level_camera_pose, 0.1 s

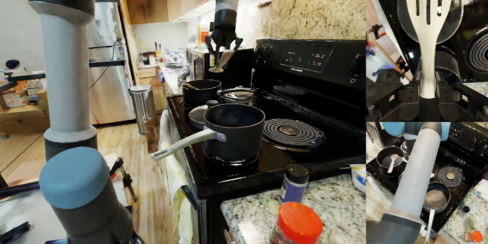R 126 97 646, -15 92 -36, 99 13 -6, 20. Camera 404, -3 44 90, 100 8 0
R532524411485592464599513494020

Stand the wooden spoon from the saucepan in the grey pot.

R532524384471584453592510462000
